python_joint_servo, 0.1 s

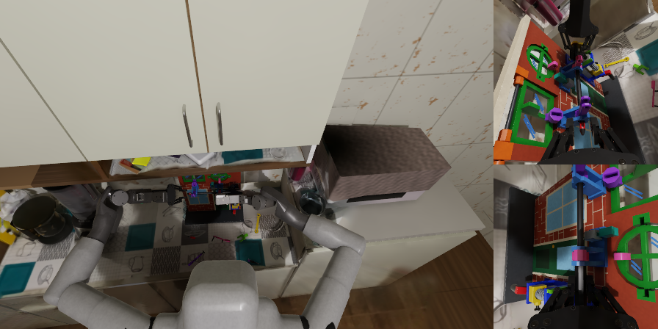R joints 85 35 -88 -94 22 28 27, 557 30 256, 54 58 -61, 72 4 69, 15. L joints -68 67 67 -79 -42 -20 -60, 524 214 295, 33 -85 -41, -82 -4 -57, 23. Camera -78 -32 1231, 63 -2 -77, -1 -100 2
right.servo_j([1.476, 0.618, -1.531, -1.640, 0.390, 0.492, 0.466])
right.gripper.move(0.015)
left.servo_j([-1.194, 1.167, 1.169, -1.370, -0.727, -0.346, -1.054])
left.gripper.move(0.023)

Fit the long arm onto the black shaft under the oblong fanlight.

right.servo_j([1.477, 0.618, -1.531, -1.640, 0.390, 0.494, 0.466])
right.gripper.move(0.027)
